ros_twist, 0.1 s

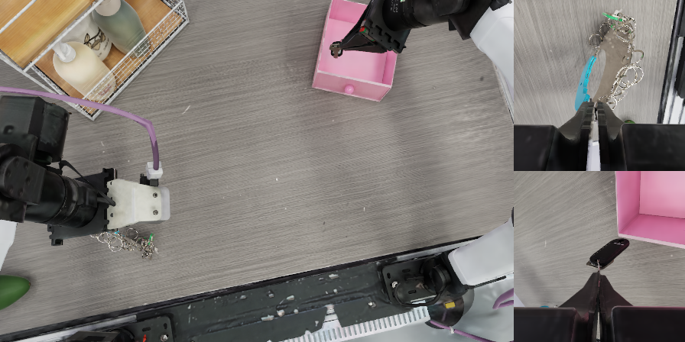R 428 -203 178, 42 31 -85, -44 -75 -49, 2. L 217 240 193, -15 -22 -96, -99 9 13, 2. Camera 149 21 745, 16 -4 -99, -21 -98 1

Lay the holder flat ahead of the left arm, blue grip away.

right_twist: {linear: {x: 0.054, y: -0.089, z: -0.006}, angular: {x: -0.33, y: 0.20, z: -0.04}}
right_gripper: {position: 0.000}
left_twist: {linear: {x: 0.002, y: -0.004, z: -0.003}, angular: {x: 0.00, y: 0.00, z: 0.00}}
left_gripper: {position: 0.000}
